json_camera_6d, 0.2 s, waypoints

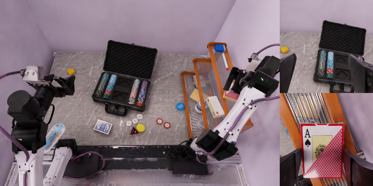R 428 -15 764, 20 -10 97, 92 36 -16, 65. L -304 -64 653, 14 -86 49, 98 5 -19, 86. Camera 951, 4 -52 -85
{"right": {"position": [0.428, -0.015, 0.764], "rotation": [0.332, -0.929, -0.162, 0.921, 0.356, -0.158], "gripper": 0.065}, "left": {"position": [-0.304, -0.064, 0.653], "rotation": [-0.136, -0.508, -0.851, 0.981, 0.053, -0.189], "gripper": 0.086}}

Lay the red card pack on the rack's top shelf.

{"right": {"position": [0.432, -0.016, 0.771], "rotation": [0.332, -0.928, -0.172, 0.919, 0.359, -0.162], "gripper": 0.056}, "left": {"position": [-0.304, -0.064, 0.653], "rotation": [-0.136, -0.507, -0.851, 0.981, 0.053, -0.188], "gripper": 0.086}}
